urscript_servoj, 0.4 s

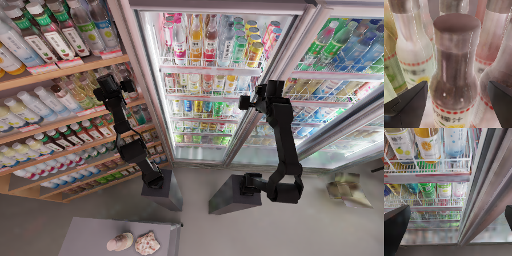R joints 0 70 74 -45 -1 1, 351 -228 418, 75 1 -66, 0 -100 -2, 85. L joints 33 92 70 0 6 2, 429 490 390, 83 42 -38, 46 -89 1, 53. Camera -164 39 1012, 50 3 -86, 7 -100 0
servoj([-0.0076, 1.2269, 1.2899, -0.7850, -0.0138, 0.0120]) # right
rq_move(4) # right
servoj([0.5835, 1.6063, 1.2270, -0.0073, 0.1066, 0.0325]) # left
rq_move(97) # left

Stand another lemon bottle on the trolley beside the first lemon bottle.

servoj([0.5753, 1.6976, 1.3226, -0.0097, 0.0952, 0.0290]) # left
rq_move(95) # left
